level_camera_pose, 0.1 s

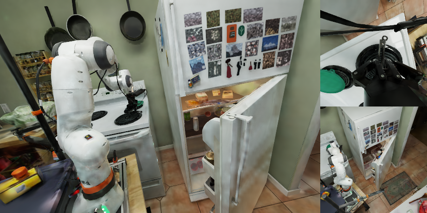R -284 380 949, 2 100 -1, -35 0 -94, 20. Camera 439, -6 36 93, 99 16 0
R429595487502600499465500406020

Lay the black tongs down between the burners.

R416592488500600500459500409000
